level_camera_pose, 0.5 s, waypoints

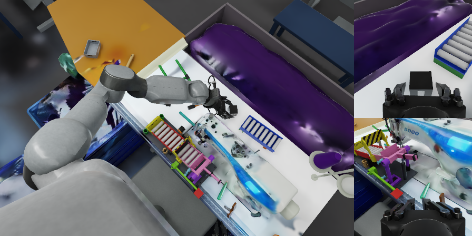R 160 962 -71, 5 66 75, 100 0 -7, 18. L 279 1088 437, 71 71 2, 3 0 -100, 67. Camera 1086, 0 94 34, 100 0 0
R540740232505566575600500493018 L570772359571571502503500400067

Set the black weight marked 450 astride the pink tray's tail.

R540740232505566575600500493019 L571774359571571502502500400068
